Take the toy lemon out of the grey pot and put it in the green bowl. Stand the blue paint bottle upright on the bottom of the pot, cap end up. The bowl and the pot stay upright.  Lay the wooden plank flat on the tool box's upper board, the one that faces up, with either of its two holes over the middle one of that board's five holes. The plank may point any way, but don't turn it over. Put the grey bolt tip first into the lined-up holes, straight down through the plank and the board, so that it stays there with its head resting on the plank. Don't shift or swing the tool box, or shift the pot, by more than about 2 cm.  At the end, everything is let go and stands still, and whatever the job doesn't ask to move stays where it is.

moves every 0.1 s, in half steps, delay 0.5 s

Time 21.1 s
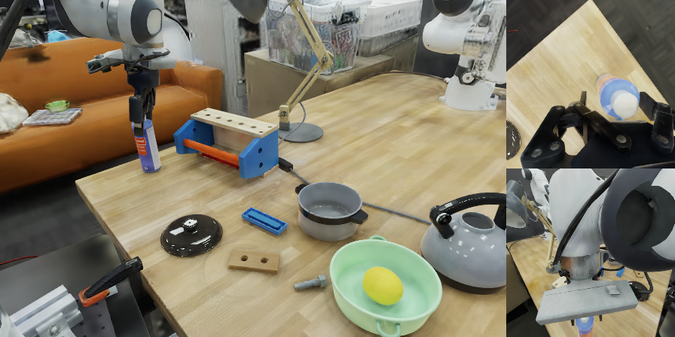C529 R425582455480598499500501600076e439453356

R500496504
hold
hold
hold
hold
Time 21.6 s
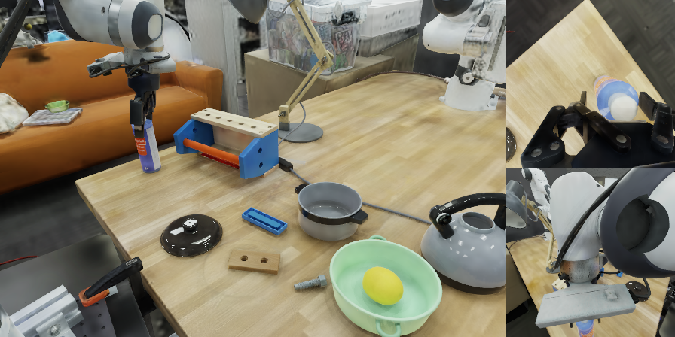C529 R425584456479598500500500600076e440454357

hold
hold
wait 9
R500500500502500500460
R500500500502500500460
R500500500502500500460
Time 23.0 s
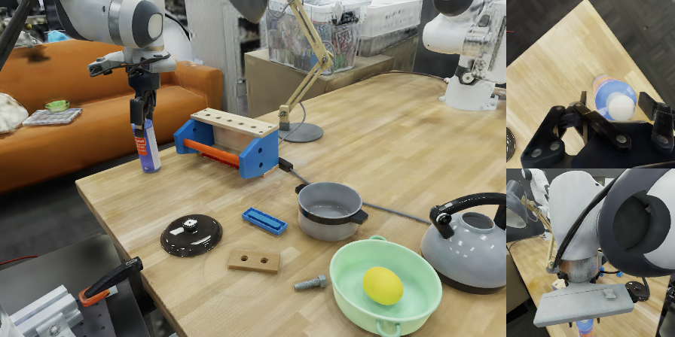C529 R424583456479598500500500600076e440454357

R500500500502500500460
R502500500502500500460
R502500500500500500460
R502500500500500500460
R502500500500500500460
hold
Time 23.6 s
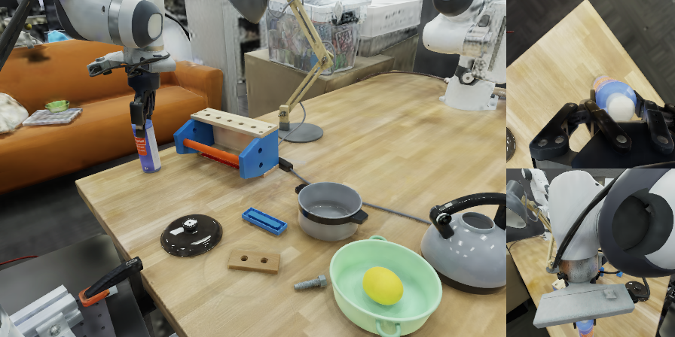C529 R424583456479598500500500600051e440454357

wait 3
R502490500
R502478500
R507450495
R515422490
R533384476
R550354464
R572350445
R588356429
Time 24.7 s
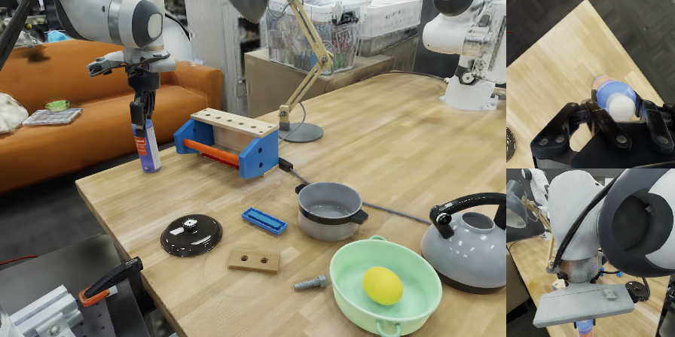C529 R425583456479598500500500600050e440453355

R604388411
R613416398
R620446391
R628464388
R630472390
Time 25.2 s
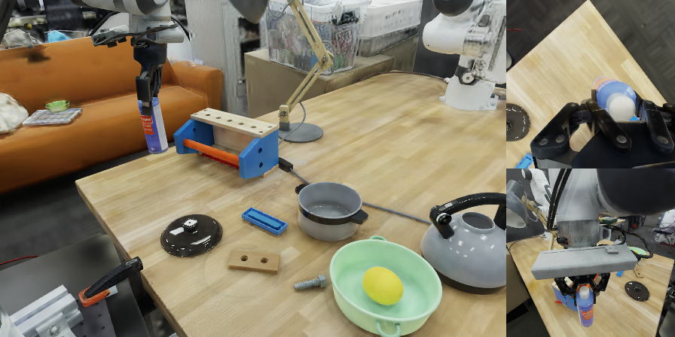C529 R434566454480598500502500600050e439447348

R630472392
R629470396
R627468401504496504490
R626470403504496504490
R624474405504496504490
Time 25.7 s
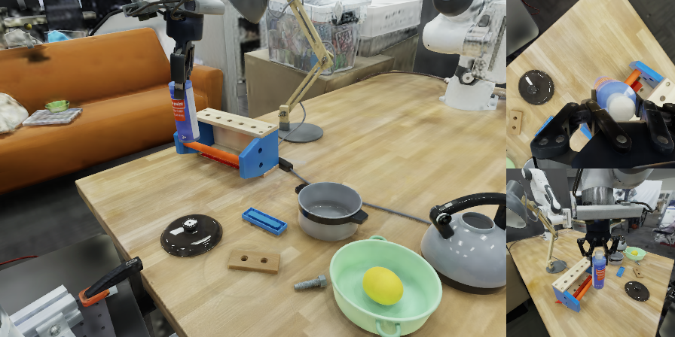C529 R462555436481598499502501600050e439439335

R624484405504498504490
R624490409504496504490
R629500413502496504490
R631508418502496504490
R630518426502494504490
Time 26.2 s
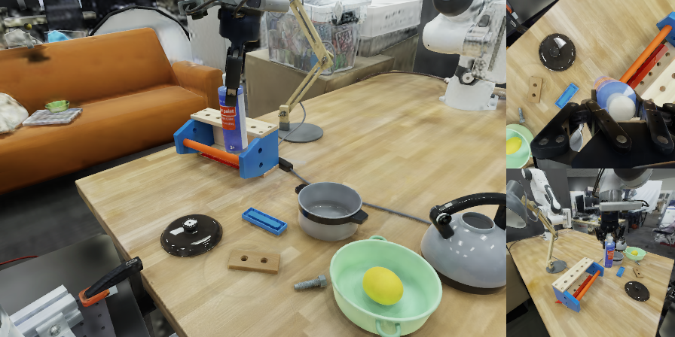C529 R491554417481598499502502600050e442437329

R629526435502494504490
R607540451502494504490
R587550466500494504490
R555564488500494504490
R535576504502494502490
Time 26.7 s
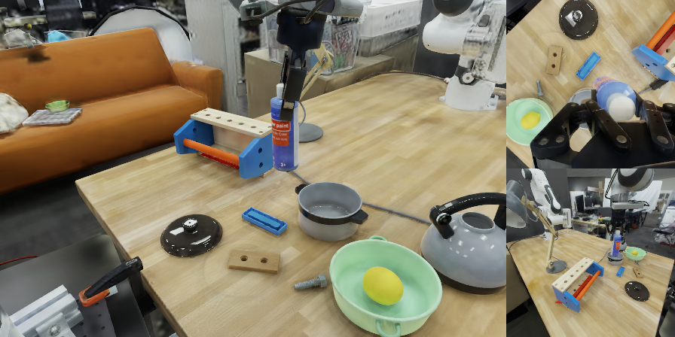C529 R516556398481598500503501600050e449439325

R522578514504494500490
R516576514504494500490
R514562513
R511548511
R511530511
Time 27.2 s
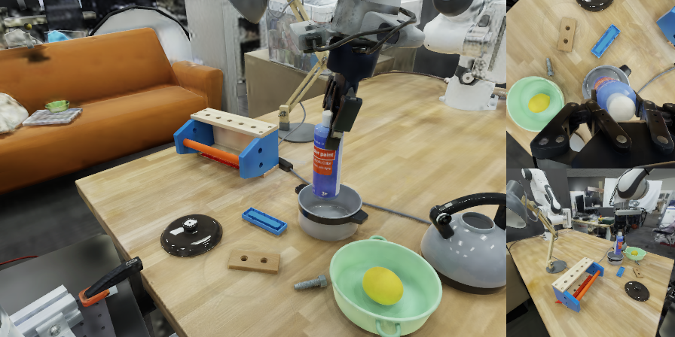C529 R530567389479598499503501600050e459444326

R511516511
R513506511
R513498509502496496490
R511496509
R511494509
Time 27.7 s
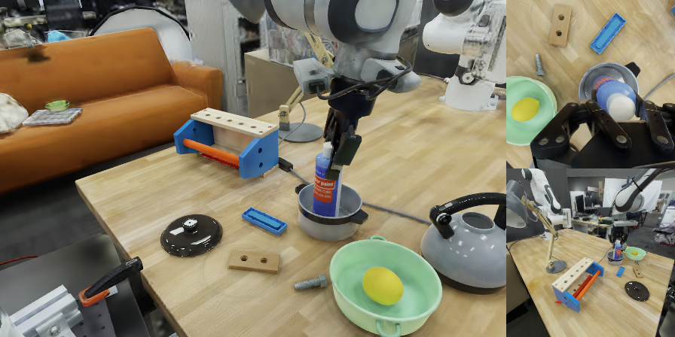C529 R530581389478597500502501600050e465449329

R509494509
R509494509
R509494509
R509494507
R507496505
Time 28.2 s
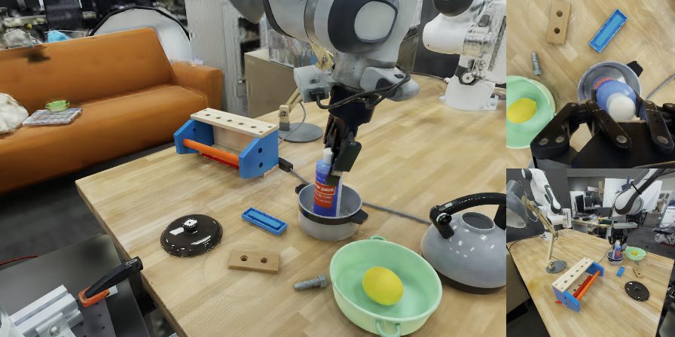C529 R530582389478598500502501600050e466450330

R504498502
R502498500
hold
hold
hold
hold
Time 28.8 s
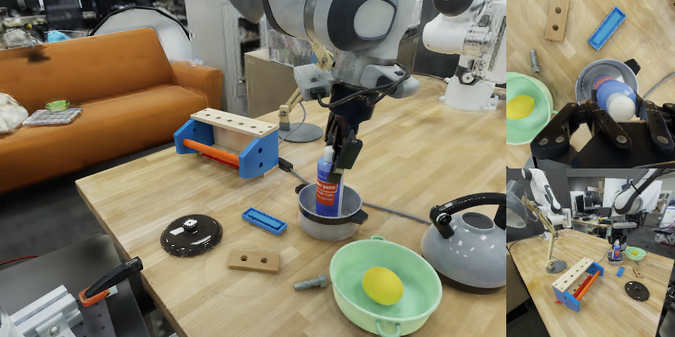C529 R531582391480598500501500600050e466450330

hold
R498500500500500502526
R498500500500500502526
R498500500500500502526
R498500500500500502519
R494504499500500502510
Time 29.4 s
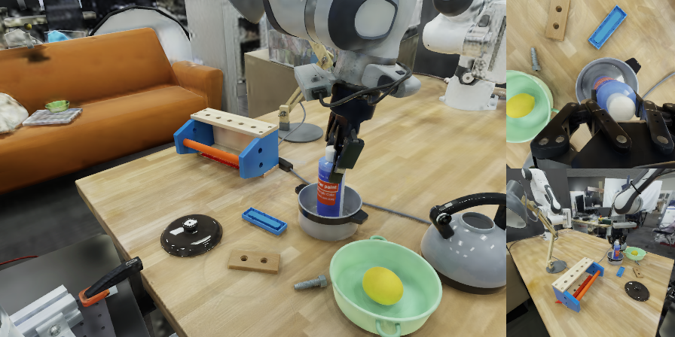C529 R532582390480598500500500600050e465450330

R494504499
R494504499
R494504499
R496504498
R496504498
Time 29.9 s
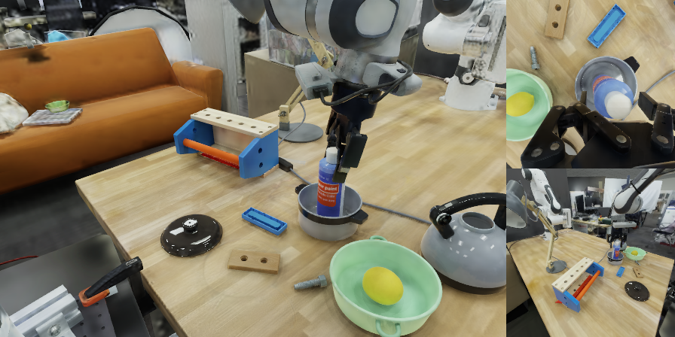C529 R532581391480598500500500600076e466450330

hold
hold
R500490500
R500478500
R498450498
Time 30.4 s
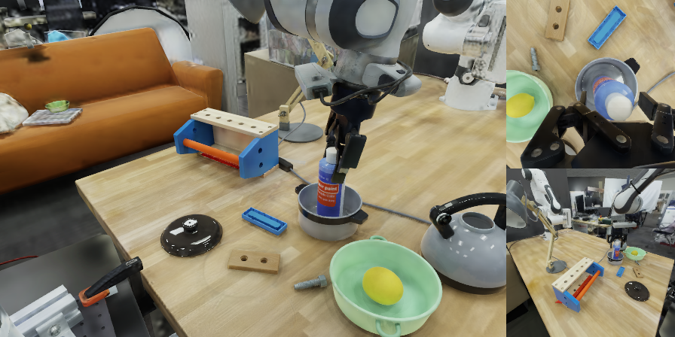C529 R532582391479598500500500600076e465450330

R498420498
R482396486500504496500
R467384476499506492500
R434412451499512488488
R403444429498516484488
R379498409498520482490
R368538403497522478500
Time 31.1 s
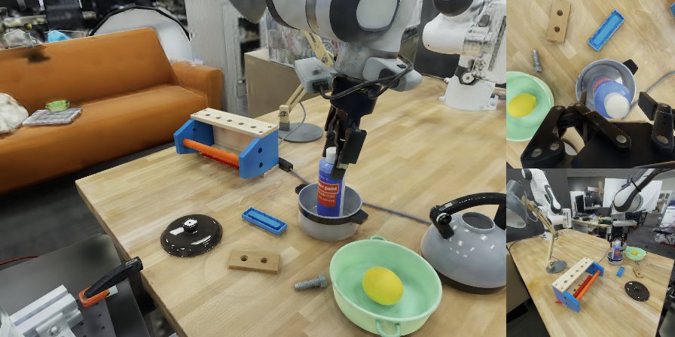C529 R531576391479598500500500600076e462448329

R366572401497522476500
R368592405497522476500
R381596415497520476500
R397596425497518478500
R423582445498514480500
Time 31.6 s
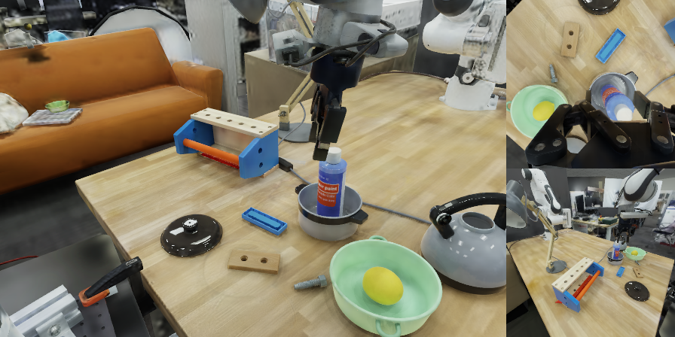C529 R519568381485599501507500600064e450438323

R447570462500510484500
R472550483501506488500
R492538497501504492500
R502522504501502494500
R507510507501502494500
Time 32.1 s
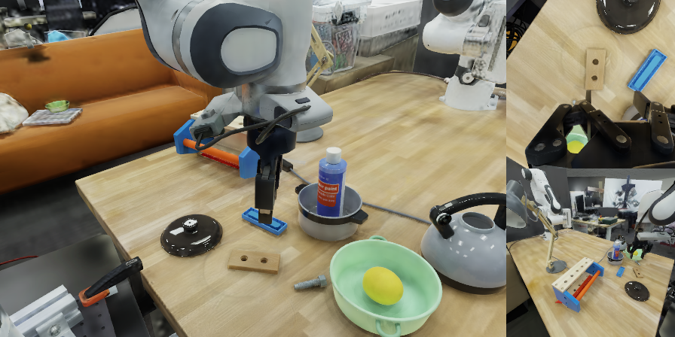C529 R498588366495600500518501598064e442435320

R507502509501502494500
R507498509
R507498509
R507498509
R505498507
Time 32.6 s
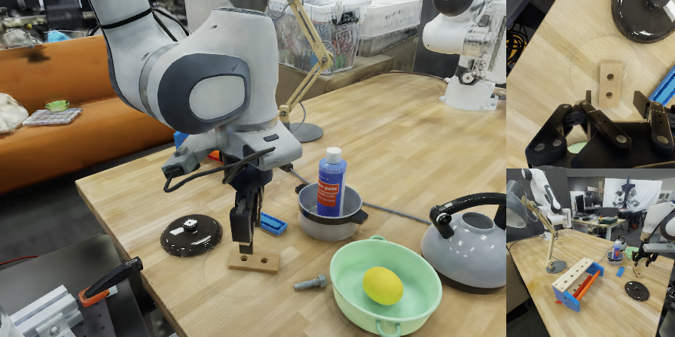C529 R493596363498600499520501598064e445436322

R502500504
hold
hold
hold
hold
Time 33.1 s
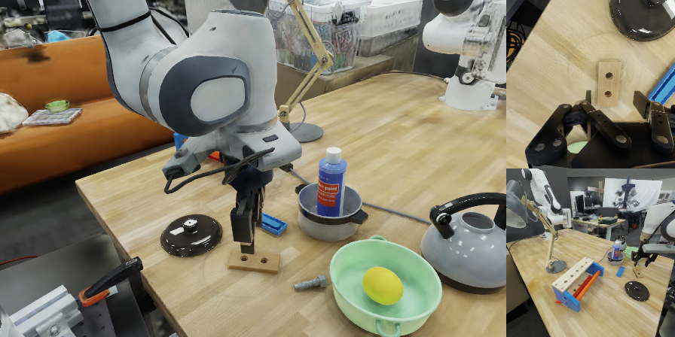C529 R494596364500600500521500598064e446437323

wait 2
R500504500
R498512500
R498528500
R498542500
R498550500
R500550502
R502544504
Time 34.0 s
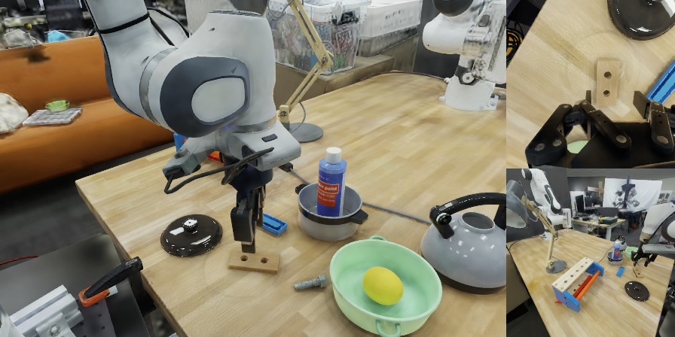C529 R494596364500600500521500598064e447437323

R507536507500502502500
R509528509
R511524509
R511522507
R511520507
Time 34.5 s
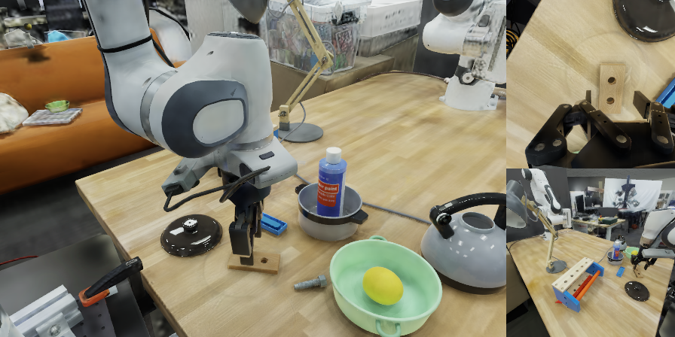C529 R493603363500600500521500598064e451440327

R509518507
R509514507
R509510507
R509506507
R509504507
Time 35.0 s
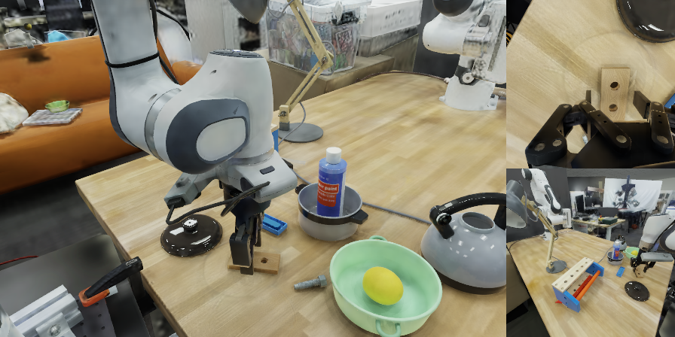C529 R493608363500600500521500598064e455443329

R509502507
R509502507
R507502505
R504502504
hold
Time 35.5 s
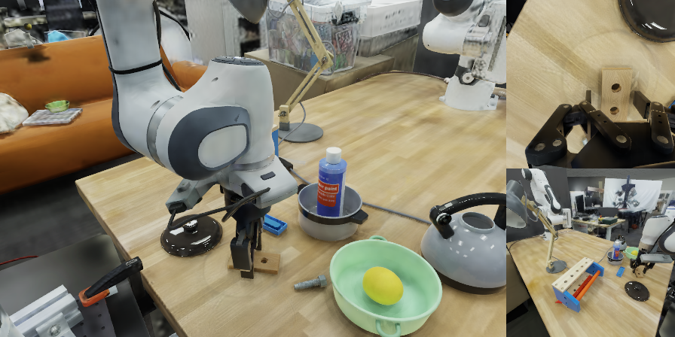C529 R493609363500600500521500598064e457445331

hold
hold
hold
hold
hold
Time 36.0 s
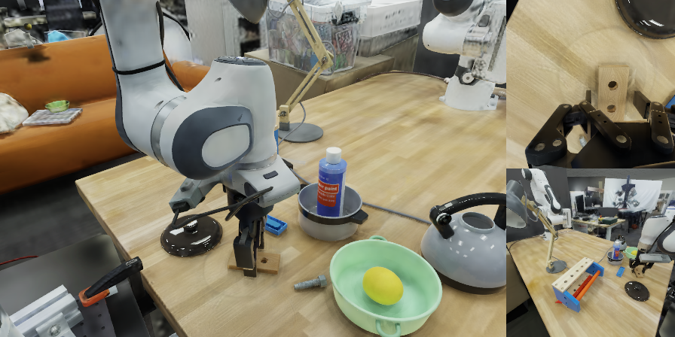C529 R494610364500600501522499598064e457445331

hold
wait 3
R498498500500500500460
R498498500500500500460
R498498500500500500460
R500498500500500500460
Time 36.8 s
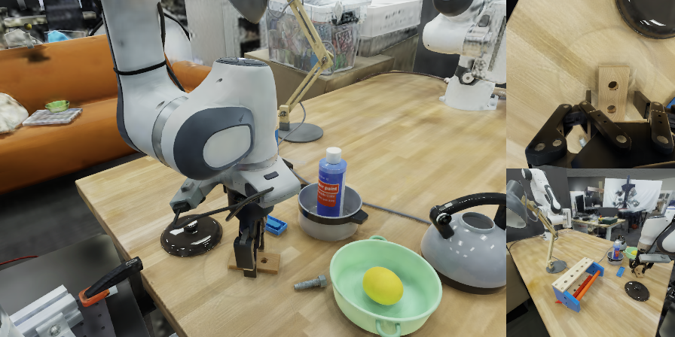C529 R494610364500600500522500598064e458445331

R500494498500500500460
R498494498500500500460
R498494498500500500460
R500492498500500498460
R500492498
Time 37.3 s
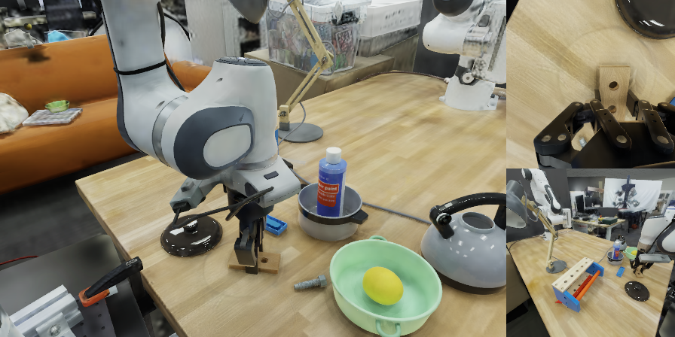C529 R494610364500600500522500598040e457445331

R500492498
R498494498
R498496498
R496484496
R496474496
R493448513500496500490
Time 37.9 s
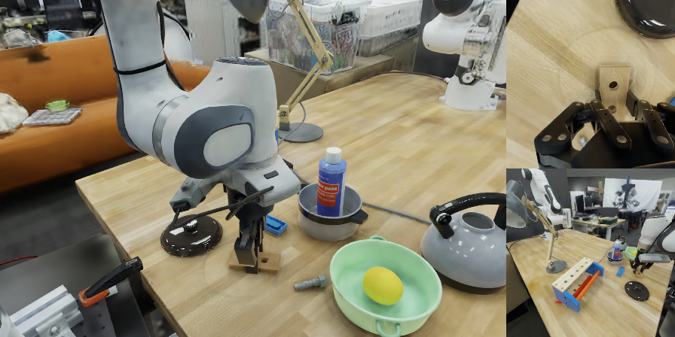C529 R494610364500600500522500598040e457445331

R491426529500492500490
R488408568502486502490
R485398598502482502490
R483402633502478502490
R486412655502476502490
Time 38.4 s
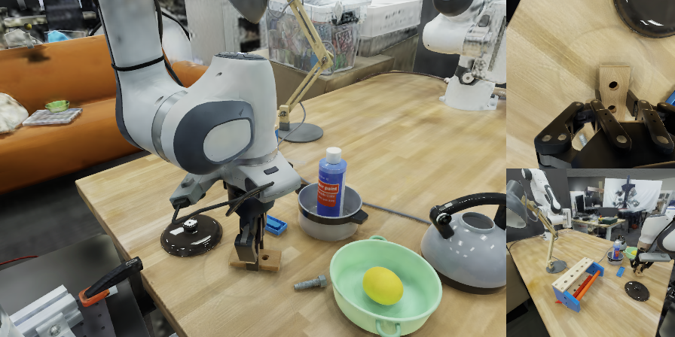C529 R495607364500600499521500598040e454443330

R483424669502476502490
R482434677502478504490
R485440679502478504490
R487446681501476506490
R489458684501476506490
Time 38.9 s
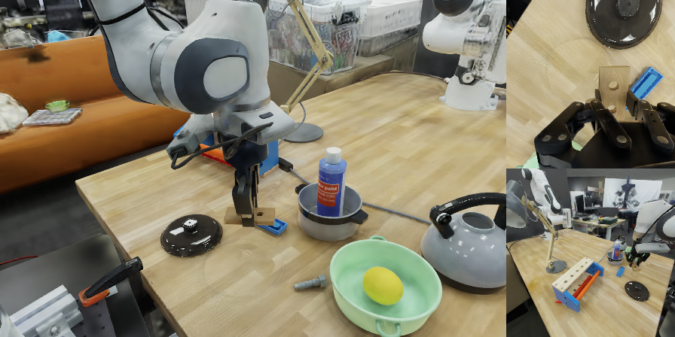C529 R493589381501600499510501600040e443437326

R492470690501476506490
R493486696501476506490
R491496700499476506490
R491506700499476508490
R493514700499476508490
